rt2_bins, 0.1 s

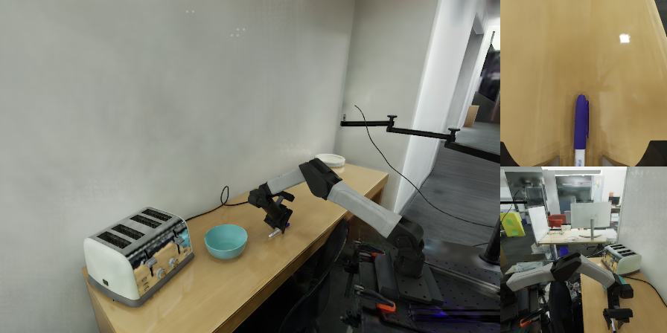R 435 -275 14, -26 -59 -76, -91 42 -1, 48. Camera 224 675 673, 32 -88 -34, -94 -34 0

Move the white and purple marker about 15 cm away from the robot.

0 128 128 128 128 128 128 94
